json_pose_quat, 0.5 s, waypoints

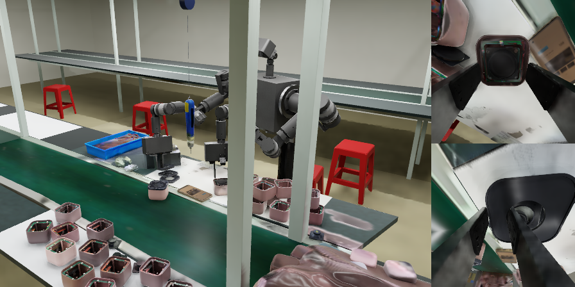R 558 -209 50, 10 26 -96, -99 -5 -12, 24. L 391 126 90, 5 11 -99, 90 -43 0, 58. Camera 1340 1479 853, -53 -78 -34, -83 56 0
{"right": {"position": [0.558, -0.209, 0.050], "rotation": [0.132, -0.722, 0.677, 0.054], "gripper": 0.024}, "left": {"position": [0.391, 0.126, 0.090], "rotation": [0.031, -0.844, -0.533, -0.050], "gripper": 0.058}}

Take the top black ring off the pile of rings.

{"right": {"position": [0.558, -0.209, 0.056], "rotation": [0.135, -0.720, 0.678, 0.054], "gripper": 0.006}, "left": {"rotation": [0.026, -0.844, -0.534, -0.046]}}
